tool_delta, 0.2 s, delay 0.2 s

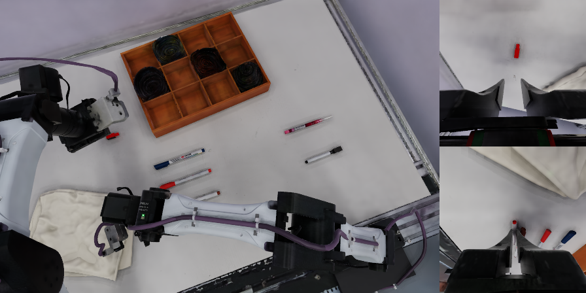R -124 740 27, -19 98 -8, -44 -1 90, 8. L -337 677 226, 11 96 25, 41 18 -89, 38. Camera 755, 0 96 27, 100 0 0

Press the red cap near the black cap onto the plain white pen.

R501498486502500500492 L530516527497502508501
